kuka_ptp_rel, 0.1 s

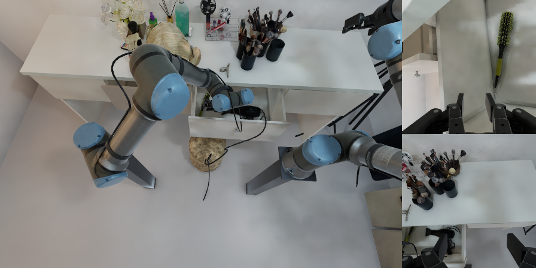R joints -73 -53 -111 -77 83 15, 374 -516 425, 51 1 -86, -2 -100 -2, 88. L joints -145 -135 -94 -67 122 -54, 323 2 -74, 24 59 -77, -8 -78 -62, 36. Camera -277 11 935, 39 1 -92, 6 -100 2

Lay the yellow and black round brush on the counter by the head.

L: PTP_REL {A1 0.07, A2 -0.82, A3 0.70, A4 -0.20, A5 -0.15, A6 -0.05}
L: GRIP(37.2)
